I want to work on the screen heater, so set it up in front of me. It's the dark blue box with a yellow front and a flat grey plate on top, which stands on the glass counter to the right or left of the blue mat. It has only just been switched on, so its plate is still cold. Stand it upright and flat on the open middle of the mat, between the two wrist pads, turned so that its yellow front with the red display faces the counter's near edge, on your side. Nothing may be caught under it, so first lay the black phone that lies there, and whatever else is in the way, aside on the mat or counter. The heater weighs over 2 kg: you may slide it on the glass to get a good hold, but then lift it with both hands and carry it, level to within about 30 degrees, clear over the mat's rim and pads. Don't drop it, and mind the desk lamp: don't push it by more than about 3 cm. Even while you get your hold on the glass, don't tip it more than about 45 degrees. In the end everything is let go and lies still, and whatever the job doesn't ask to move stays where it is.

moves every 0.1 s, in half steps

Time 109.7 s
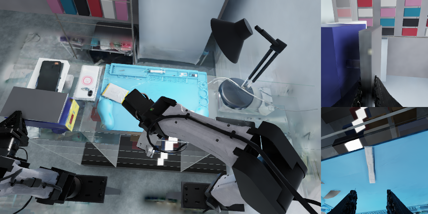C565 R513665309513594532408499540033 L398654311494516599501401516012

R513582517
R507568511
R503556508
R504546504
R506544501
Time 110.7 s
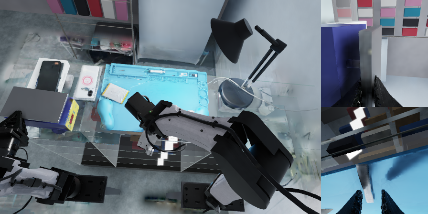C565 R513674311512594533409498541021 L398654311494516599501401516012

R511530493494500497492
R511526493494500499492
R506516496496498498493
R502508498498500500494
R504508496498500500495
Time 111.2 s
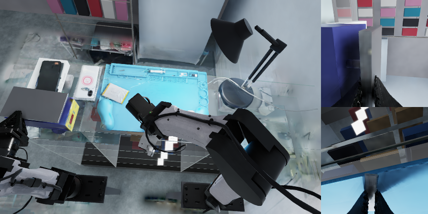C565 R514676311513594532408499540009 L398654311494516599501401516012

R506508496498500500495
R506508496498500498495
R508508495496500498495
R507508493496500498506
R507508493
R508508495
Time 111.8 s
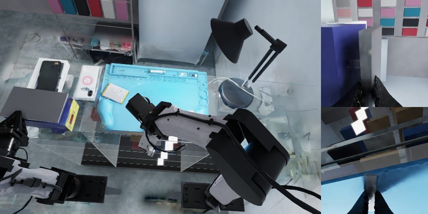C565 R514676311513594532408499540009 L398654311494516599501401516012

R508508495
R508508495
R508508495
R508508495
R508508495
R513496489496504496500
R521486484493506493500
R497470488493512493500
R473456492491516493500
R424454506496520494500
R385462516500522498500
R367476515500518498500
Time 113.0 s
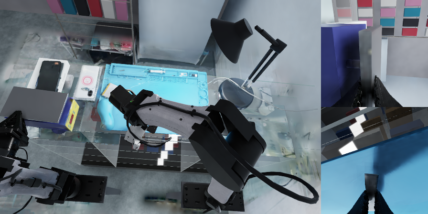C565 R500672315516595529411501545009 L398654311494516599501401516012

R369482517502518498500
R397494515504514500500
R423506510504510502500
R466514499502508498500
R484514495502504496500
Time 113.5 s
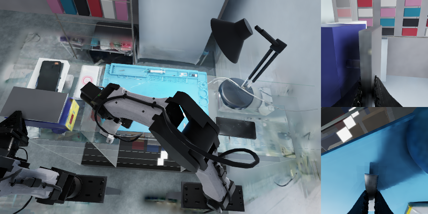C565 R483676319515595528413499549009 L398654311494516599501401516012

R491502493502504496520
R493498491502502496520
R493492491502502496512
R487486493
R472462498503498508500
R460438501503494516500
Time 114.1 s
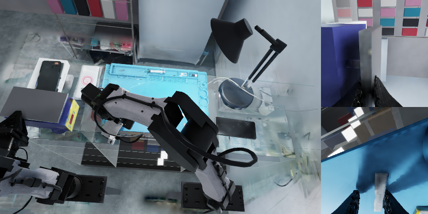C565 R484675318518594527413502550028 L398654311494516599501401516012

R429418512505482540500
R405404520509472561500
R392392525511464579500
R392390527511460589500
R396396529512460591500
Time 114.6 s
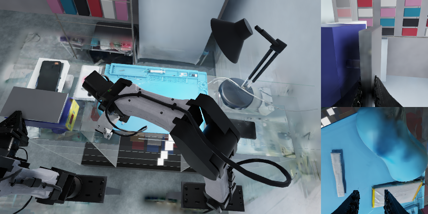C565 R474666322484594529411473537028 L398654311494516599501401516012

R396400525512458591500
R393394521512456593500
R393384519514454595500
R395372519516454599500
R397364519518456601500
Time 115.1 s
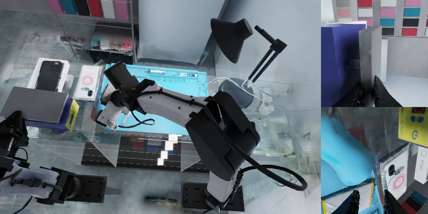C565 R464661326443579523424439522028 L398654311494516599501401516012

R401360514520456601500
R405362512522456598500
R412390501522456595500
R421426493515458587500
R432462482508460578500
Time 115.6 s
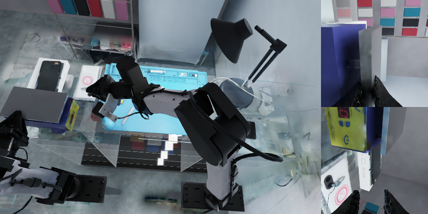C565 R451651331407536511465407503028 L398654311494516599501401516012

R440470477506462572500
R452480482502472554500
R463488489501480538500
R472466496504486528500
R474448500506490524500
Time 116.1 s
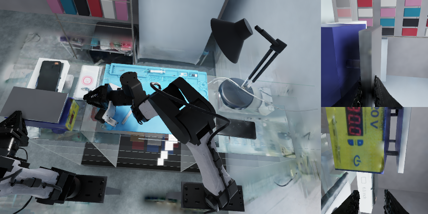C565 R446661329402517500483402504028 L398654311494516599501401516012

R478438500508492519500
R480444500505492516500
R482452499505494514500
R482454499503494514500
R486462497503494510500
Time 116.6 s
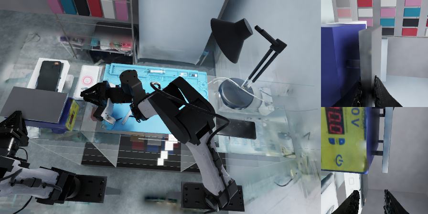C565 R444656329401511499489401501028 L398654311494516599501401516012

R490476495500496506500
R496490494
R498494498
R498496498
hold
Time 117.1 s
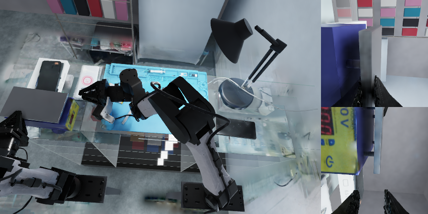C565 R444654329400510498490400502028 L398654311494516599501401516012

hold
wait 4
R492498495 L500502500500500500489
R483498491500504500500
R469498485500508498500
R456498482500514498500
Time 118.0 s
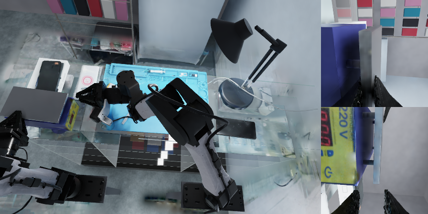C565 R441654326401510496490401501028 L398654312494516599501401516012

R451498484500522498500
R451496492500528498500
R454496498500536500500
R456494504500540500500
R465494509500540500500
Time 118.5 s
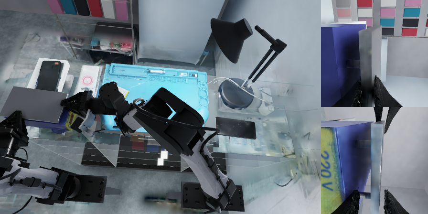C565 R430654319401511507489401502028 L398654312494516599501401516012

R473496512500538500500
R488498519500532498500
R498502522500524498500
R504502522498518498472
R506504520498514498472
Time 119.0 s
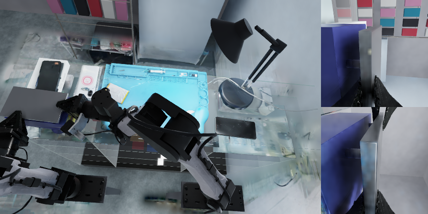C565 R427654319402510518490401502010 L398654312494516599501401516012

R505504516498510498490
R505502516500510498490
R505502516500510498490
R505502516500510498490
R505502516500510498490
R505502514500510498490
R505504514500510498490
R505502514500510498490
R505502514500510498490
R505502514498508498490
R505504514498508498490
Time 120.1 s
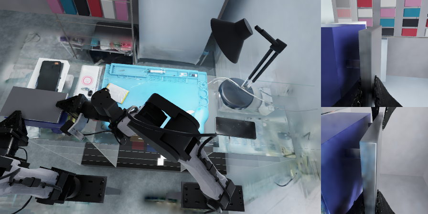C565 R427654319402510518490401502010 L398654312494516599501401516012

R505502514498508498490
R505502514498508498490
R505504514498508498490
R505504514500508498490
R505504514498508498490
R505502514498508498490
R505502514500508498490
R505504514498508498490
R505504514498508498490
R505486516502508502490 L500492500502500504490
R503470516504508506490 L496484502507502509490
R501430516511508515490 L490460505512504519490
R499390518516508525490 L486438505516504529490
R503344516523506534490 L487408507521506540490
R505300514530504544490 L485378507526508552490
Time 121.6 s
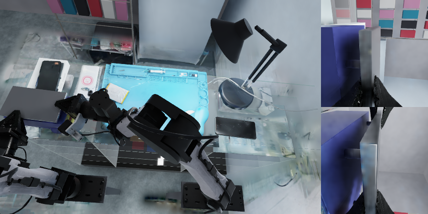C565 R426652319403510521490401504010 L397653312493515599497401515011

R509272507534502547491 L489352507527510560490
R512248505538500551491 L492330505530512570490
R518238502544500550492 L500314506530516576491
R522232502550500552492 L507302507533520582491
R542236501553508554492 L525304514533528586492
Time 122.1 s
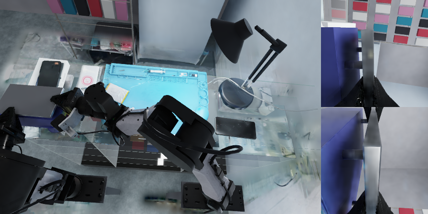C565 R427642319404513523489401512009 L398645311490513599490401512009

R560246499553516554492 L540310521533538586492
R586262497549530554492 L565324531533550588492
R602274494547538554492 L579332536535558587492
R614288493545544554492 L594336542540564589492
R620298490543548557492 L598338546544568591492
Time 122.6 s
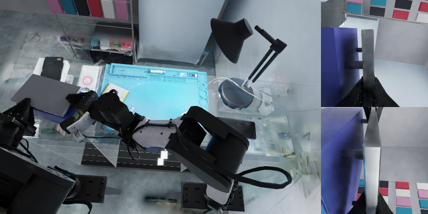C565 R443636318413515547489401512009 L413640318514511598489401512009

R620312490541550557492 L602342548551568588492
R618324490541552555492 L602344550557570586492
R614336493538554551492 L605348553565572579492
R610350495538558549492 L607354559570574570492
R610366497536560543492 L614360563576576564492
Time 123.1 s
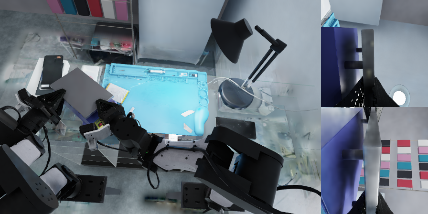C565 R466638315437516576495401516009 L438641327551512585495401516009

R608376499534562541492 L618362562581578555492
R606384499533562537492 L621362560584578547492
R602394500531560532492 L623362560587576537492
R602402502531558530492 L627366556591574529492
R602414502526556526492 L629370552590572521492
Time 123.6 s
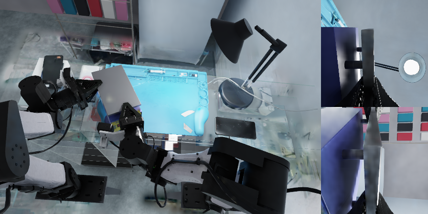C565 R487640315473513596502401514009 L466643337581511557503401515009

R600422500524552526492 L628372546590566515492
R598430500522550524492 L628374542589564509492
R594438500520548522492 L626380538589560503492
R593448502518548521492 L624386538586560497492
R579456503516540521492 L605394533584554493492
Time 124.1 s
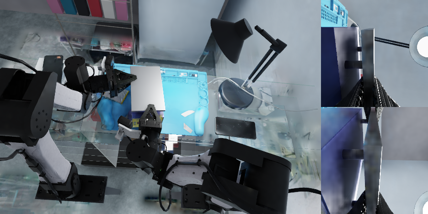C565 R507643316507509599504400509009 L494645344596509526507401510009

R565464505516536521492 L589400529581548489492
R542472502516526521492 L556408523579538487492
R526480500516520521492 L536416519579530487492
R510486499516512523492 L511422517579524487492
R502488500516508523492 L499424516579520487492
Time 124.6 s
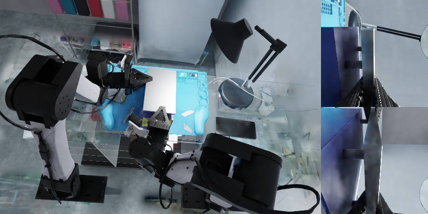C565 R514648317519509598504400508009 L506651345599508513507401509009

R498484500516508523492 L495420514579518485492
R498480500516508521492 L495416514581518485492
R498484500514506519492 L493426515575514486492
R496490502511504517492 L491434515569512488492
R496494502509504513492 L491446515561510491492
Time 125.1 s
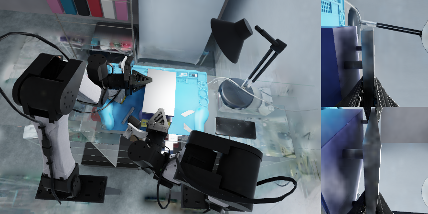C565 R514650316520507598505400506009 L505652345599505510505400506009

R496502502507502509492 L489460513554508494492
R496510500504500504492 L489476509542508495492
R496518500500500500492 L486492505530506498492
R496522500498498496492 L484502501520504498492
R496526500493496493492 L484512499512504501492
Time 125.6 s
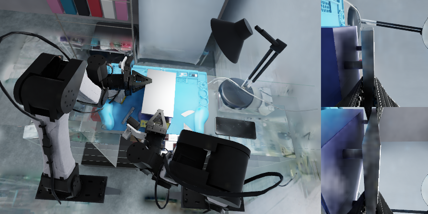C565 R513651315521505598505400504009 L505652345599505509504400503009

R498526502493496491492 L484516497508504501492
R498528502493496491492 L482520498506502501492
R498526502493494491492 L482518498
R498526502493494491492 L484518497
R498524502493494489492 L484518499
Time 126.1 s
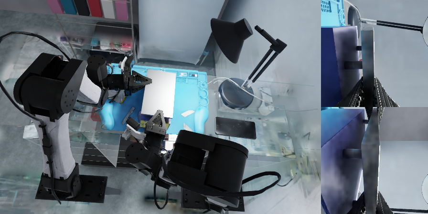C565 R513652315522505597505400504009 L505652344600505509505400502009

R498524502493494489492 L482518499
R498524502493494489492 L484518499
R498524502493494491492 L484518499
R498522502493494489492 L482518499
R498520504491492489492 L484518499
R498520504491492489492 L484516501
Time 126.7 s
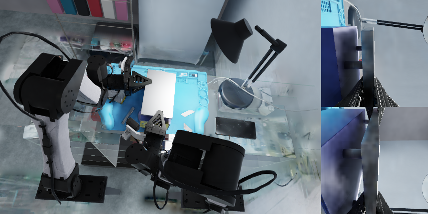C565 R513652315522505597506400503009 L505652344600505509505400501009

R498520504491492489492 L484516501
R498516502491492489514 L492514501502502500514
R500510500491492489505 L500512500502502500505
R500508500493494491508 L500508500504502500508
R494502502496492498500 L503494494508506497500
R490500503496492502500 L503496494508506497500
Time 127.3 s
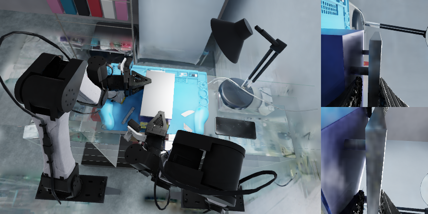C565 R514653314524505597499400505018 L505654345599506511506400504018

R488500503496490502500 L503494494508508497500
R488500505496490502500 L503494492510508497500
R488500505496490504500 L503494492510508497500
R480500500496486504500 L498494496510506497500
R471502494496484504500 L492494501510504497500
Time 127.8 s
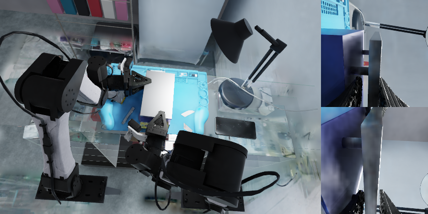C565 R514653314523505597500400505018 L505654345599506511506400504018

R458504481496478502500 L479494508510500497500
R445504470496474500500 L463494517510496497500
R430504458496466500500 L446494527510490497500
R426504450496464502500 L431494536510486497500
R430504450496464502517 L428494532508488497516
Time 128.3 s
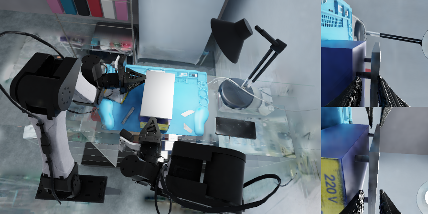C565 R506653308509506599498400506022 L498655351597508521506400506023

R434504449496466502517 L438494521508492497516
R449504460496472504519 L460484503514502497519
R457504469496478504510 L483470489522512494511
R470504482496484504505 L498464480524520494505
R477502488496488504500 L504462478526522494500
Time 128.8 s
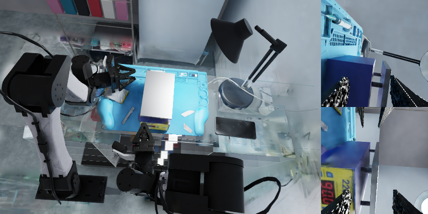C565 R500653302498506600497400506044 L489659356594511533507401514044

R479502492498490504500 L506460475526522494500
R481502492498490504500 L508460475528524494500
R481502492498490504500 L508458475528524494500
R481504492498490504500 L508458475528524494500
R483504493498492502500 L510460475528524494500
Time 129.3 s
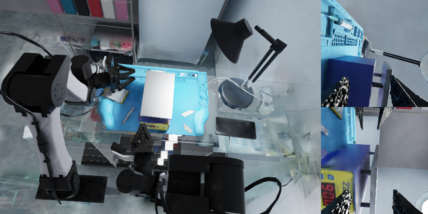C565 R499653301496506600499400506044 L489659356594512533507401514044

R490504497498494502500 L510460475528524494500
R494504499 L510460477526522494500
R496504500 L508466479522520494500
L507472483518516495500
L505478488512512497500
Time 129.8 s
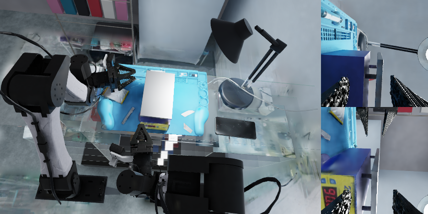C565 R497653301493507600500400507044 L490656353596507527506400504044

L503486494508506497500
L502492498
L500494502
hold
hold
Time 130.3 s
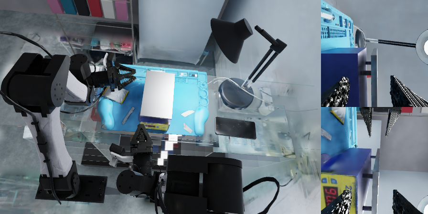C565 R497653301493507600499400507044 L490654353597505524505400500044

L500502504
hold
hold
hold
hold
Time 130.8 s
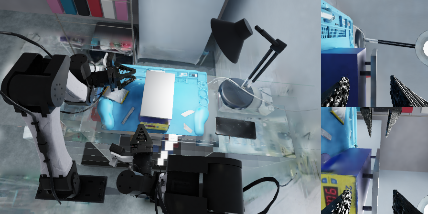C565 R497653301493507600499400507044 L490654353597505524504400501044

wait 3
L492498503498494504500
L486494503499490506500
L466482505501478516507
L448470506506466524507
L418468505513454539512
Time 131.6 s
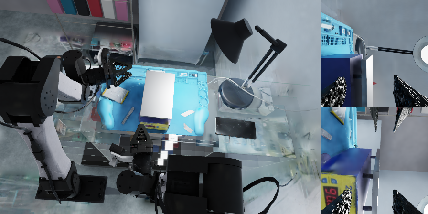C565 R497653301493507600499400507044 L485648355593509535510401498053

L400476504516448553509
L380492502515446565513
L371508499510448575509
L365528493501454582512
L361536490495458587508
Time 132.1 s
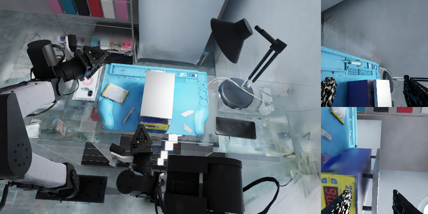C565 R497653301493507600499400507044 L461638358567532567549413493073

L353532492488468593512
L347528489482476596509
L346532483468490597513
L347540473458498596509
L351552466441510591507
